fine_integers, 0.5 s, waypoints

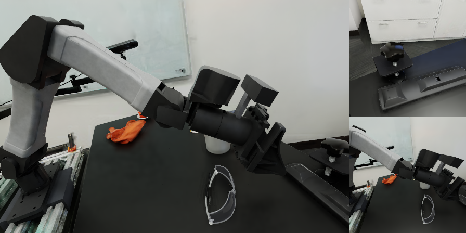R 535 -288 74, 79 -42 -44, -47 -88 0, 50. Camera 277 -488 335, 27 87 -41, 92 -36 -16
53504,-28819,7356,23970,-6056,14891,5013

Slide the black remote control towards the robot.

54115,-29094,7417,23935,-6117,14839,453
